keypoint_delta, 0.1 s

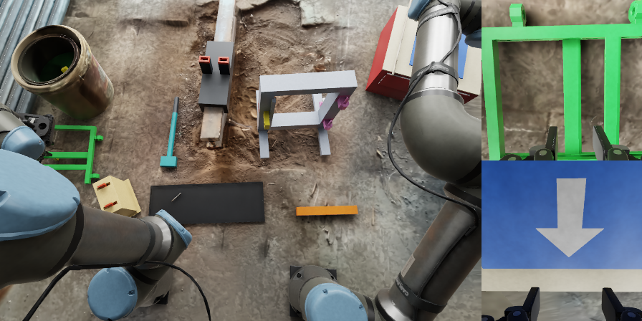R 651 675 677, 16 88 45, -94 0 34, 60. L -646 729 256, -19 98 -2, 6 -1 -100, 35. Camera 831, -4 96 27, 100 4 0

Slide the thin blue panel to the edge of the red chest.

R500502500496500501505500498 L500500500501500495501501504
